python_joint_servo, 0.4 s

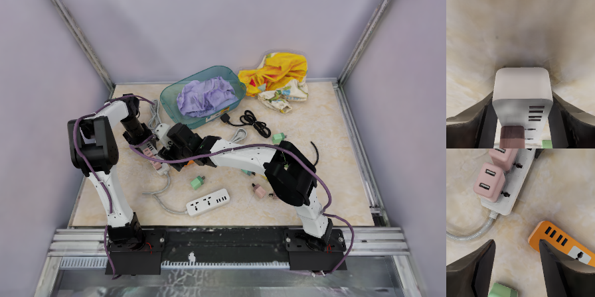R joints 60 120 92 -12 -3 -3, 277 182 106, 33 68 -65, 90 -44 0, 51. L joints 6 123 89 -59 1 -34, 361 323 15, -4 -2 -100, 64 -77 -2, 49. Camera -112 -22 857, 49 3 -87, 0 -100 -3
right.servo_j([1.046, 2.097, 1.611, -0.216, -0.044, -0.053])
right.gripper.move(0.051)
left.servo_j([0.111, 2.147, 1.559, -1.024, 0.013, -0.585])
left.gripper.move(0.049)

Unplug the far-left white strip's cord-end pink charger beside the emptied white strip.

right.servo_j([1.064, 2.171, 1.677, -0.126, 0.014, -0.005])
left.servo_j([0.136, 2.089, 1.477, -0.964, 0.010, -0.927])
left.gripper.move(0.007)
